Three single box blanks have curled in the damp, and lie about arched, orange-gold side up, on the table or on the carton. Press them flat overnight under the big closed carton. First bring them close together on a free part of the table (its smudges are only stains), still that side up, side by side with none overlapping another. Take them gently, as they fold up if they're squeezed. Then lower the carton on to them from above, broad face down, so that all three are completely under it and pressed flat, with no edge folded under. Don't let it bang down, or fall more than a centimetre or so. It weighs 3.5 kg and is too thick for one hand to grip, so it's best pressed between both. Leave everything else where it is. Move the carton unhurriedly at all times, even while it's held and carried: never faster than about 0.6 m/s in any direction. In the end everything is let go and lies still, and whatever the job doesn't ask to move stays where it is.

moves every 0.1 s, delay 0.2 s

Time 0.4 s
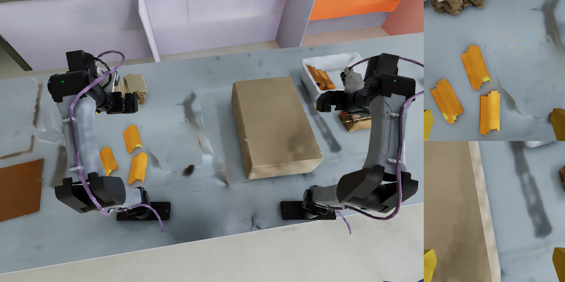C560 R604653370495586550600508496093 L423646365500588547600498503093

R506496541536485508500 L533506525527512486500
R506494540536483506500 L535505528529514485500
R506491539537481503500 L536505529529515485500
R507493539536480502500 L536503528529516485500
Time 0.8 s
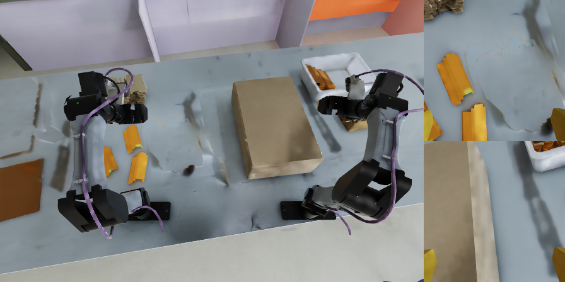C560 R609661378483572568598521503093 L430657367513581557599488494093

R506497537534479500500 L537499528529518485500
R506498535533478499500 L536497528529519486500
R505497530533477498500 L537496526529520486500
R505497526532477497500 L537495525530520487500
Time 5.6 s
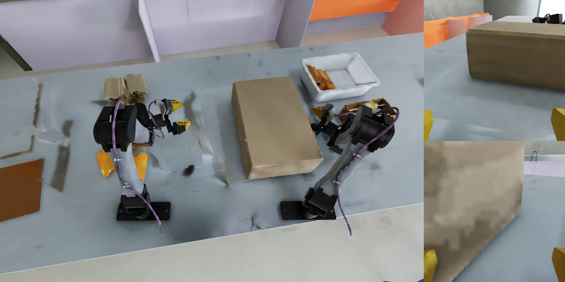C560 R605703402433508574574504567092 L472688392594502535535499406093

R434499477500471506500
R430498477501470505500
R430497479502471504500
R424498480502470504500
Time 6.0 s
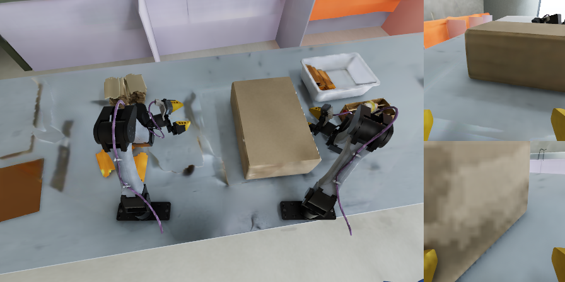C560 R601704401429508570570507571092 L472688392594502535535499406093

R428498481502472504500
R431498481502472503500
R440498482502475503500
R445499483501477503500
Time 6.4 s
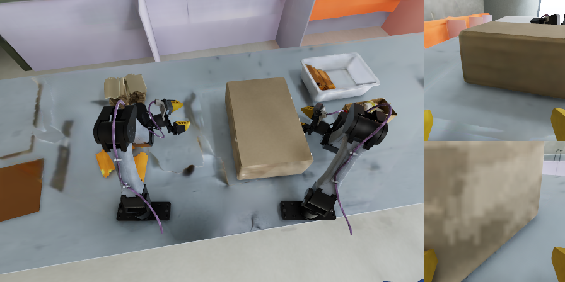C560 R592704400422506563563507577092 L472688392594502535535499406093

R444500483501477502500
R441500483501475502500
R439501483500474502500
R437500483500474502500
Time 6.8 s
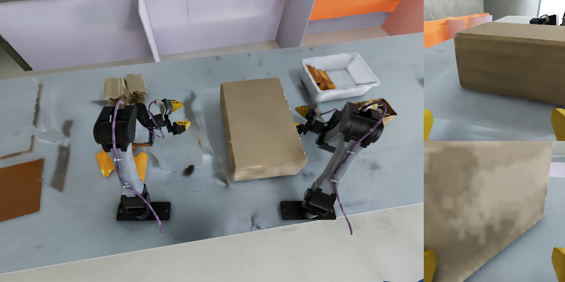C560 R587703400419506558558506581092 L472688392594502535535499406093

R439500483500474503500
R439500483500475503500
R439500484500475503500
R439500485501475502500
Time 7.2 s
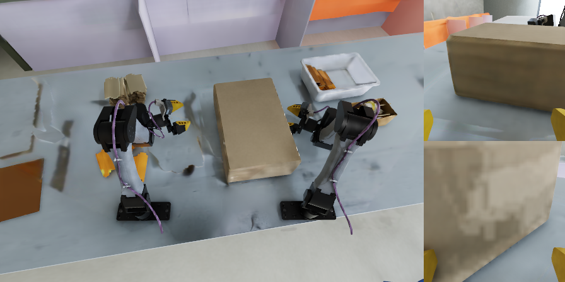C560 R579703400414506551551505586092 L472688392594502535535499406093

R440499485501476502500
R441500484501477501500
R434500484501476501500
R435499487502478501500
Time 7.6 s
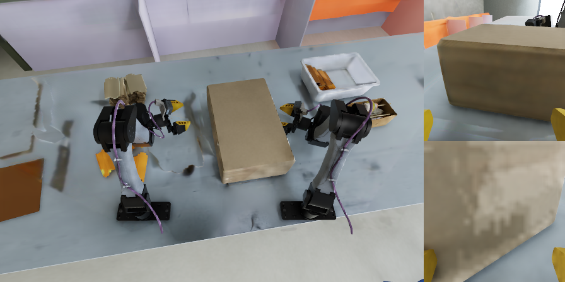C560 R572704400410505544544505589092 L472688392594502535535499406093

R440501486501480501500
R451501486500483501500
R450500487501484501500
R450500487501484501500
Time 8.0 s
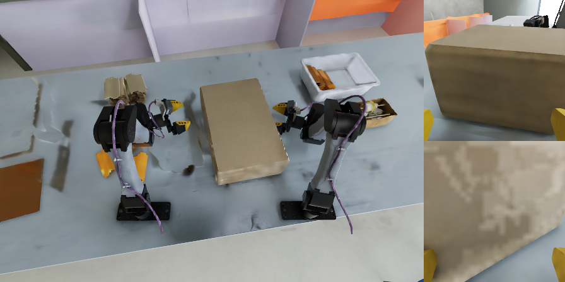C560 R564703400407505537537504593092 L472688392594502535535499406093

R453500487501485500500
R458500488501486500500
R462500489501487500500
R465500489500488500500
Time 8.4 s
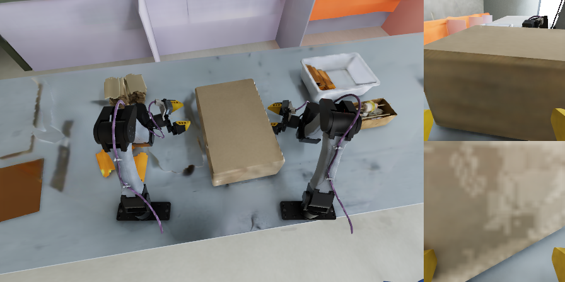C560 R559703400406505532533504594092 L472688392594502535535499406093

R466501489500489500500
R467501489500489500500
R467501489500489500500
R500500500500500500500
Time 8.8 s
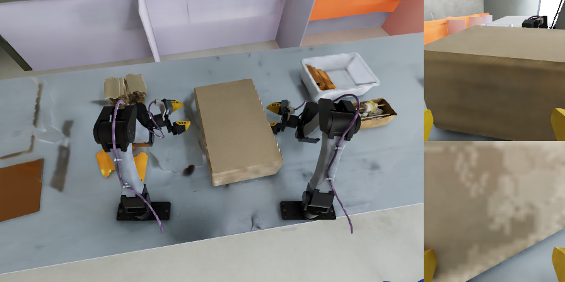C560 R558703400405505532532503595092 L472688392594502535535499406093

hold
R499500500
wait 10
R499500498 L505499495
R500500497501498501500 L509499491
R500500496 L511498487
R500500496502497501500 L507497490
R501500495502497501500 L504494492502497500500
R501500494502497501500 L503490494504496500500
R501500494501497501500 L504489492504497500500
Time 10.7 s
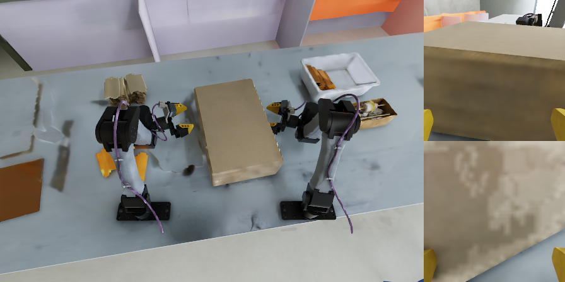C560 R558703400405504531531503595092 L476691389594504533533496406093

R502500494501497501500 L505485492505497500500
R502500494501497501500 L505483493507497500500
R502500494501497501500 L504483493507497500500
R502500495 L502484496507498500500
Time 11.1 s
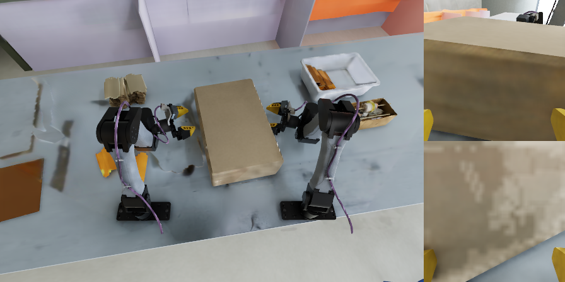C560 R558703399405504530530502595092 L477692387594505534534494406093

R502500496 L500484498506498500500
R502500496 L499484499507498499500
R502500497 L499485498506498499500
R502500497 L499485498506498499500
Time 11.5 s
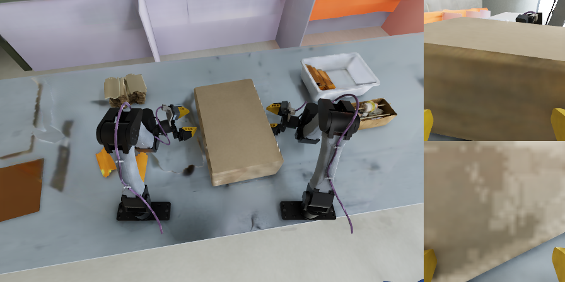C560 R558703398404503529529502596093 L479691386594505534535494406093

R502500498 L499487498505498500500
R502500499 L499488498505499500500
R502500500 L499490500504499500500
R502500500 L500496500
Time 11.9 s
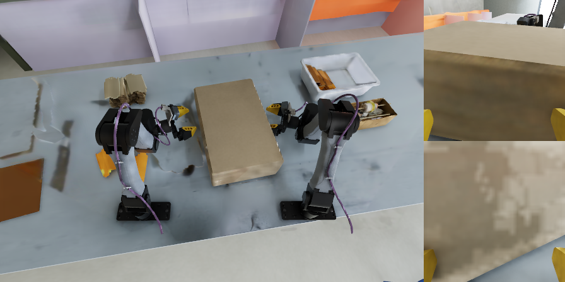C560 R558703398404503527527502596093 L478689385593504536536497407093

R502500501
R502500501
R502500502
R502500502
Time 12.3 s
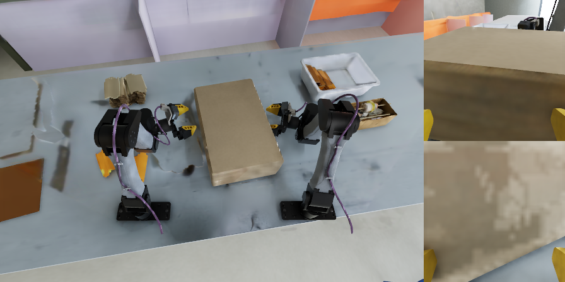C560 R558703397404503526526502596093 L478688385593503536536499407093

R501500502
R501500502
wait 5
R499500502 L504501498500502500500
R499500503501502499500 L508501495500503500500
R495501501500501500500 L511501494500504500500
R493502499500500500500 L512501493500504500500
R488503497499498500500 L512500495500503500500
R485505495499497500500 L512499497
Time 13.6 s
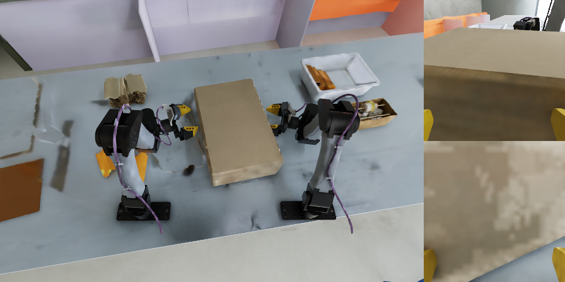C560 R558703397404503527527502596093 L481687384594503534534499406093

R482505494498496500500 L511499499501501500500
R482505493498496500500 L507499500
R480506492498495500500 L505498502
R477507490498494500500 L508497502
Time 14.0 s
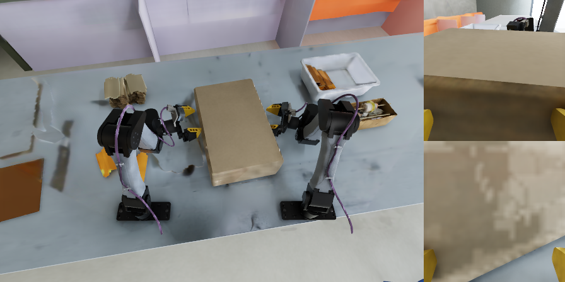C560 R558703397404502527527502596093 L485687383595503531531499405093

R475508489497493500500 L510497502501500499500
R473508487497492500500 L512496502
R472508487497492500500 L513496502
R473508487497492500500 L512496502
R473508487497492500500 L512496502
R473508487497492500500 L512496502
R472508487497492500500 L512496502
R473508487497492500500 L512496502
R473508487497492500500 L512496502
R473508487497492500500 L512496502
R472508487497492500500 L512497502
R469510484496491500500 L521491503504500499500
R466511480495489500500 L529485503506501498500
R465512479495489500500 L530478504508501497500
R463512478495488500500 L531470504511501496500
R463511478496488501500 L532464504512501495500
R464511479496488500500 L533457504513501495500
R464510479495488500500 L534452504514502495500
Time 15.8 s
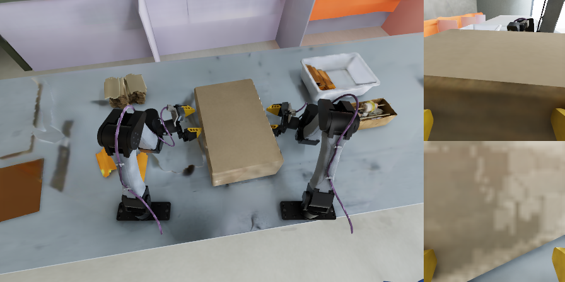C560 R558704397404503527527502596093 L485687383595503531531500405093

R465510478495488500500 L536448504514502495500
R465509478496488500500 L537446504514502496500
R465508478497488500500 L537446503514503497500
R466506479497488500500 L539445503513504497500
